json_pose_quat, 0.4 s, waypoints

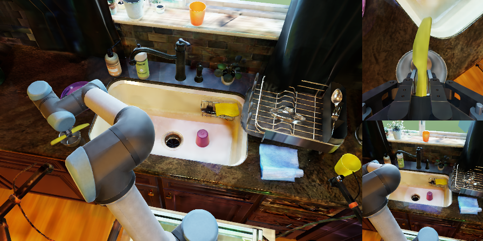R 315 608 79, 0 -1 -100, -65 -76 1, 16. Camera -204 27 1118, 54 9 -84, 17 -99 0
{"arm": {"position": [0.315, 0.608, 0.079], "rotation": [0.003, 0.938, -0.345, 0.001], "gripper": 0.016}}

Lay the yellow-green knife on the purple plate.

{"arm": {"position": [0.361, 0.626, 0.111], "rotation": [-0.013, 0.870, -0.493, -0.008], "gripper": 0.000}}
